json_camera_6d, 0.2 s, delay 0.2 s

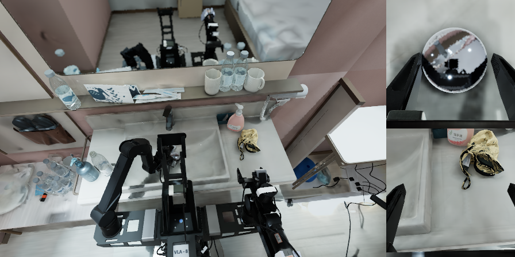R 269 197 903, -7 -61 79, 100 -2 8, 105. L -118 179 1201, 40 -8 91, 83 46 -32, 71. Camera 1055, 0 -57 -82
{"right": {"position": [0.269, 0.197, 0.903], "rotation": [0.029, -0.790, -0.612, 0.997, -0.023, 0.077], "gripper": 0.105}, "left": {"position": [-0.118, 0.179, 1.201], "rotation": [0.393, -0.886, -0.247, 0.829, 0.457, -0.322], "gripper": 0.071}}

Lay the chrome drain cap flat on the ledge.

{"right": {"position": [0.269, 0.197, 0.903], "rotation": [0.029, -0.790, -0.612, 0.997, -0.023, 0.077], "gripper": 0.105}, "left": {"position": [-0.120, 0.179, 1.203], "rotation": [0.390, -0.888, -0.245, 0.833, 0.454, -0.317], "gripper": 0.025}}
